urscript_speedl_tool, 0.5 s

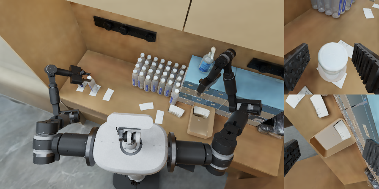R 407 987 553, -1 100 -4, 78 3 62, 80. L -401 1143 757, 76 62 20, 25 0 -97, 54. Camera 1346, 1 88 47, 100 -1 0

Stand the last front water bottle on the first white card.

speedl(in_tool([0.000, 0.000, 0.000, 0.00, 0.00, 0.00]), a=5) # right
rq_move(0) # right
speedl(in_tool([0.020, -0.001, -0.029, -0.01, 0.01, 0.01]), a=5) # left
rq_move(81) # left
